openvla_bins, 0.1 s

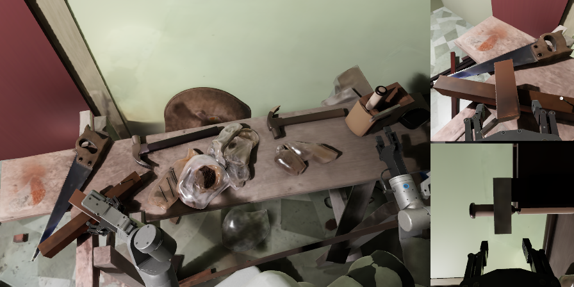R 507 -25 968, -12 -88 46, 2 46 89, 50. L -314 188 876, -72 -14 68, 52 -75 40, 71. Camera 989, 0 -47 -88

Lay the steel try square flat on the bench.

130 128 129 128 128 129 175 128 128 128 128 128 128 254
